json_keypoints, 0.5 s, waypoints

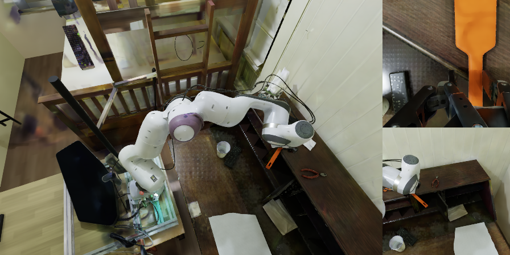R 721 -102 278, 27 18 -95, 50 -87 -3, 40. Camera 116 -336 1182, 18 49 -85, 94 -35 0
{"arm": {"points": [689.0, -123.2, 391.2, 706.0, -75.5, 278.3, 735.8, -127.7, 276.8]}}

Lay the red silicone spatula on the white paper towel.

{"arm": {"points": [699.2, -126.2, 385.2, 718.7, -79.2, 272.4, 748.7, -131.7, 271.9]}}
